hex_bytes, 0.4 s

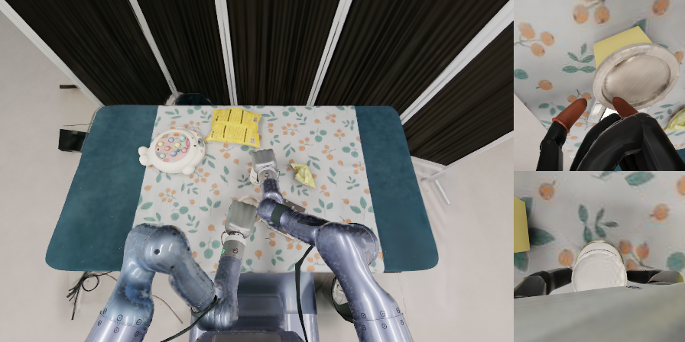R 8 774 324, -25 97 -4, -17 0 99, 53, tips -12 84 132, -23 130 145, -27 74 91, -40 77 73, -56 76 66. L -30 747 132, 36 93 4, 17 -10 98, 28, tips 23 85 129, 46 112 152, 35 73 86, 44 77 67, 58 79 57. Camera 847, 0 92 39, 100 0 0

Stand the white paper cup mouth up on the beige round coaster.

85E7F26AE7C9A1D81F7608008008008008008008008008008008008008008008007FE82965B7BB54D7AD17B8386ED8C77C7994821800800800800800800800800800
